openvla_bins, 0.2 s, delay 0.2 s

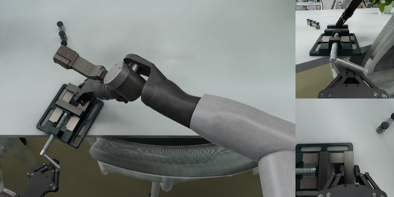R -190 -21 895, -56 4 83, 45 -83 34, 21. L -248 170 862, 46 -80 39, 89 43 -17, 0. Camera 867, 0 -38 -93

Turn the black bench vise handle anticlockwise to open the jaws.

128 128 128 128 128 128 50 117 116 112 128 128 128 0
